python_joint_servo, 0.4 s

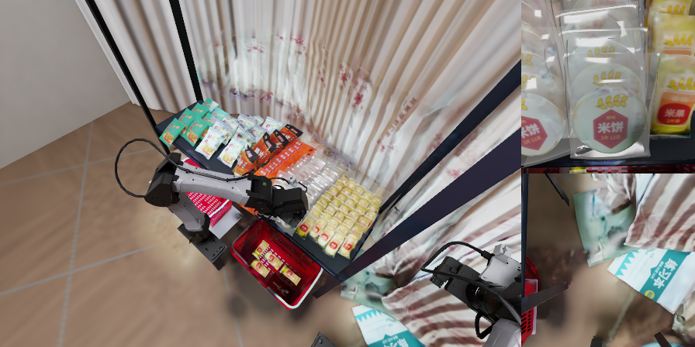R joints -13 78 98 -85 -6 -11, 275 -354 306, 45 1 -89, -1 -100 -1, 94. L joints -52 82 64 -47 -25 -44, 259 92 158, 57 -5 -82, -6 -100 1, 93. Camera -85 -67 867, 45 38 -81, 65 -76 0
right.servo_j([-0.232, 1.353, 1.717, -1.476, -0.103, -0.194])
right.gripper.move(0.094)
left.servo_j([-0.916, 1.431, 1.115, -0.822, -0.436, -0.769])
left.gripper.move(0.093)

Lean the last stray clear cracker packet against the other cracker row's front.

left.servo_j([-0.940, 1.465, 1.175, -0.915, -0.468, -0.853])
left.gripper.move(0.094)
